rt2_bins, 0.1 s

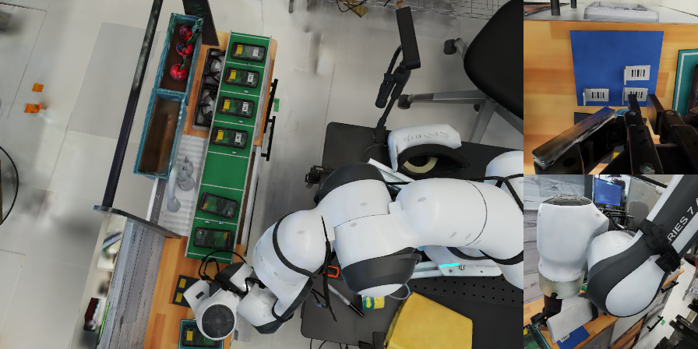R 582 305 37, 15 1 -99, -8 100 0, 15. Camera 455 201 1291, 5 -24 -97, -98 -19 0

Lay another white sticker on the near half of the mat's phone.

0 127 127 127 128 128 128 213
